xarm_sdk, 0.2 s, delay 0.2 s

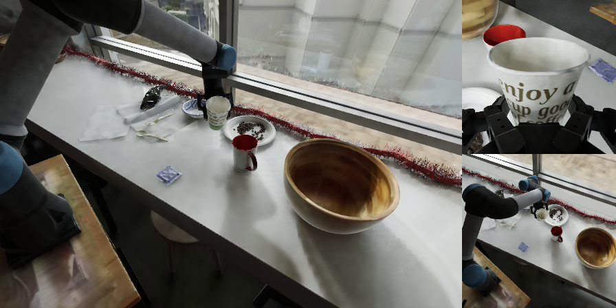R 608 28 116, -43 -67 -61, -86 52 4, 72. Camera 145 -541 589, 51 54 -67, 74 -67 2
arm.set_servo_cartesian([607.7, 28.4, 115.6, 176.4, -52.2, -118.3])
arm.set_gripper_position(720)

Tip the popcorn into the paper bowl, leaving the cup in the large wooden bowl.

arm.set_servo_cartesian([672.6, 196.9, 108.8, 178.5, -35.5, -112.6])
